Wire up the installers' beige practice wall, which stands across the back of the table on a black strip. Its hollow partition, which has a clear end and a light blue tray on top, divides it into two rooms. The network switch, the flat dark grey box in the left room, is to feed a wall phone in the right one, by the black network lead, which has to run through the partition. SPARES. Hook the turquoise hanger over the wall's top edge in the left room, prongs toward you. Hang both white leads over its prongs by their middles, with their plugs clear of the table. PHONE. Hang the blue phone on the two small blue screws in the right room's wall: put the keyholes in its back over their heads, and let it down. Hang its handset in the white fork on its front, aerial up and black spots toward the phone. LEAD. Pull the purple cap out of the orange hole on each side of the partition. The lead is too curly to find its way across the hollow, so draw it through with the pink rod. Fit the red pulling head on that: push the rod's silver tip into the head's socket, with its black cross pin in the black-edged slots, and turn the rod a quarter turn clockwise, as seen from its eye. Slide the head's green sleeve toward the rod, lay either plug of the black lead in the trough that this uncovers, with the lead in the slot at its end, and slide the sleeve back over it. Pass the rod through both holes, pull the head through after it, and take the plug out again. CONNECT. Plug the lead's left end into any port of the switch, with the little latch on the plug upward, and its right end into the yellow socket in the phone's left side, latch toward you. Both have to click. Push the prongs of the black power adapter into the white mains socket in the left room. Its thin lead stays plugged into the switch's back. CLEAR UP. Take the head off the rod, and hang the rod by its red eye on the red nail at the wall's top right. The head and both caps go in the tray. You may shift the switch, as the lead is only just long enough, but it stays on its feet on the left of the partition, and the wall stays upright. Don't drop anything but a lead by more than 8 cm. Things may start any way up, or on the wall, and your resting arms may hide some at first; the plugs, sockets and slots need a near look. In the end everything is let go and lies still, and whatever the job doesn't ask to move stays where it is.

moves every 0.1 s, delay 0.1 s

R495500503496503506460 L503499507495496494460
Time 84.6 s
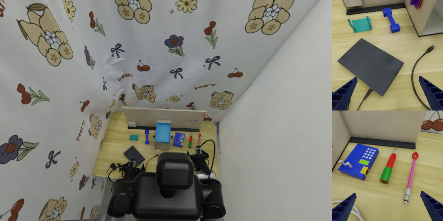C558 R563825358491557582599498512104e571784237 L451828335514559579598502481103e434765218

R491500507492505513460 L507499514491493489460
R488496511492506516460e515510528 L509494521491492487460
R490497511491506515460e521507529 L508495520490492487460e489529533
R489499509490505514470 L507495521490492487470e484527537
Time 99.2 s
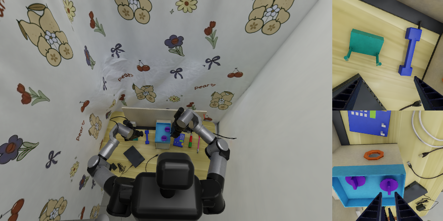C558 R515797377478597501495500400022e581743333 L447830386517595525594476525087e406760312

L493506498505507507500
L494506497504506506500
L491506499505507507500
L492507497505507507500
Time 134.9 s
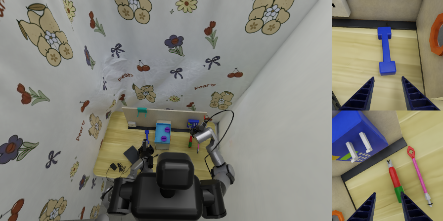C558 R563815386501590543583524449041e594773305 L468842377498558581600500502047e425790273

R480488478489506506500e501488514
R484488472491504510500e513489503
R488487470493502511500
R492493476495502508500
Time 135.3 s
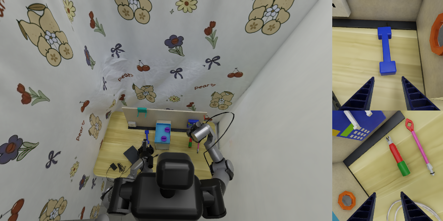C558 R555811376493595530575525439041e593770310 L467842377498558581600500502047e425790273

R489492479498503507500
R483490474498505508500e515497491
R484489474498505507500e517494491
R488491480500504503500
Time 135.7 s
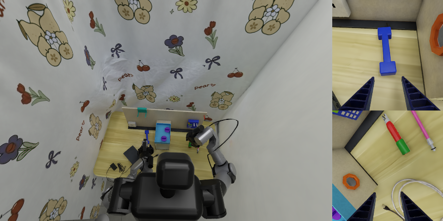C558 R550807366484595526567530432041e596771306 L467842377498558581600500502047e425790273

R487493484501504502500
R488494487501504502500e509493498
R491495489501503501500e514488500
R494496491501501500500
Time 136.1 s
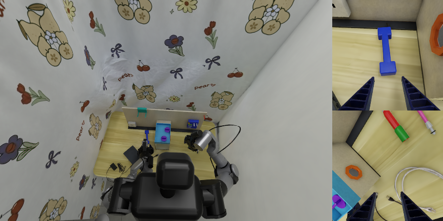C558 R545805360482594528560533427041e599769304 L467842377498558581600500502047e425790273

R494496493500501501500
R495497494e510488502
R496497495500501500500e514484503
R497497496
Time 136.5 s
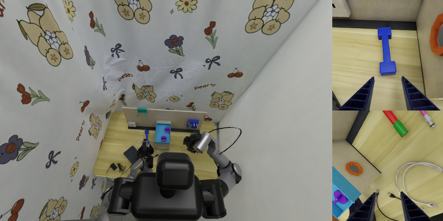C558 R543803357482594529558534426041e602766304 L467842377498558581600500502047e425790273

R496498495501500501500
R496498495501501501500e511487501
R498498496e513481503
R499498498
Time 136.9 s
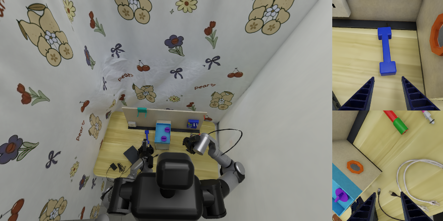C558 R541803356482594530556535425041e606763304 L467842377498558581600500502047e425790273

hold
hold
hold
L500507506
L499513511
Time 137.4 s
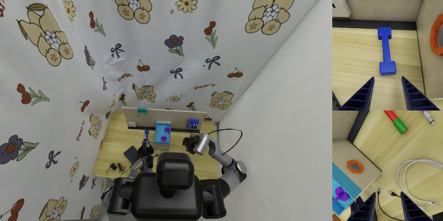C558 R541802356482594530556535425041e607760305 L467843377498558581600500502047e425790273

L499509508
L500508507
L502508508
L501508508
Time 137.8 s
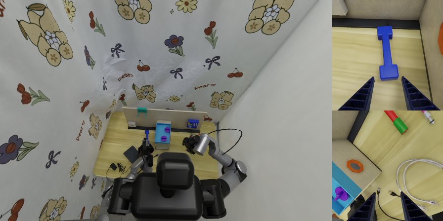C558 R541802356482594530557535425041e607760305 L467847381498558581600500502047e426790276

L501505506
L501504505
L501504504
L501504504
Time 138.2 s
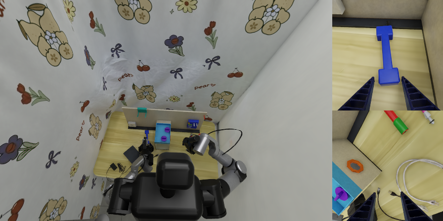C558 R541802356482594530557535425041e607760305 L467849383498558581600500502047e428790278

L501504504
L501503505
L501503504
L501502503
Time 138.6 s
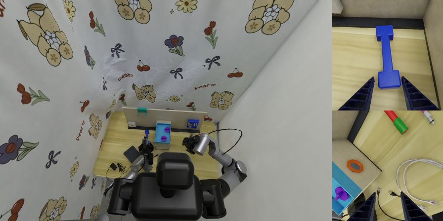C558 R541802356482594530557535425041e607760305 L467850385498558581600500502047e428790279

L501501501
hold
L502500500501500500460
L502500500501500500460
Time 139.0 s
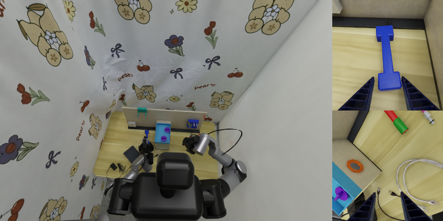C558 R541802356482594530557535425041e607760305 L467851386498558581600501502041e429790280

L501501499500500500466
L500501499500500500466
L500501499500500500466
hold
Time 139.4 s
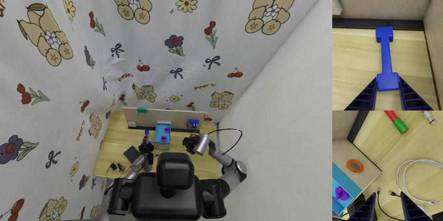C558 R541802356482594530557535425041e607760305 L467851386498557582600501502035e428790279

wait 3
L499487485
L499473472501501500490
L505455478507507498490
L511445488511511498490
L514440493513513498490
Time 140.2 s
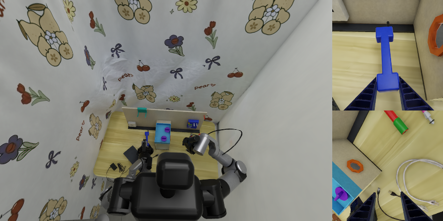C558 R541802356482594530557535425041e607760305 L468839377503554584600499497035e422788271

L517439493514514497490
L515439493515514498490e478485483
L514440494515514498490e480485485
L519450491513514499490
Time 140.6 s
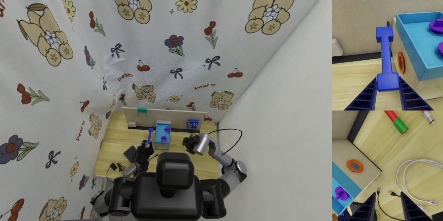C558 R541802356482594530557535425041e607760305 L474815374523536590597498477035e412782265

L524460488511515501490
L530480485507514503490
L532495485504513505490
L533501485503512504490
